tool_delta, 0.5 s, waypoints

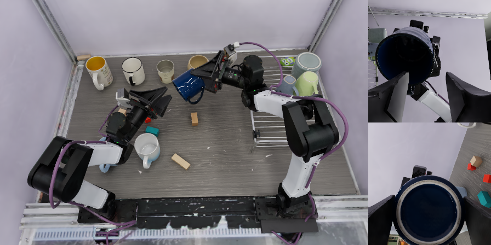R 11 696 579, -92 1 40, 12 96 25, 84. L -95 690 507, 55 -17 82, -21 -98 -6, 50. Camera 942, -4 87 50, 100 5 0

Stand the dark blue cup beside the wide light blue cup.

R500500500500500500459 L485505558500500500501
